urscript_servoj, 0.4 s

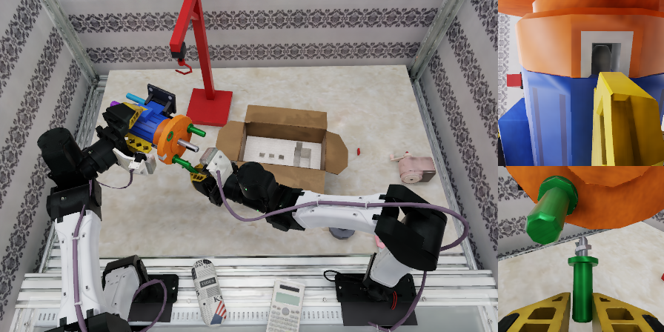R joints 64 93 53 30 2 1, 223 140 229, 47 87 -18, 88 -48 0, 13. L joints 20 48 46 -11 53 99, 289 252 329, 79 -59 -15, -13 7 -99, 86. Camera -169 3 956, 49 2 -87, 0 -100 -2
servoj([1.1146, 1.6213, 0.9233, 0.5215, 0.0384, 0.0180]) # right
rq_move(220) # right
servoj([0.3431, 0.8434, 0.8099, -0.1940, 0.9309, 1.7289]) # left
rq_move(19) # left

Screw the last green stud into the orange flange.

servoj([1.1050, 1.6189, 0.9184, 0.5865, 0.0380, 0.0167]) # right
rq_move(229) # right
servoj([0.3522, 0.8449, 0.8104, -0.1932, 0.9315, 1.7291]) # left
rq_move(130) # left
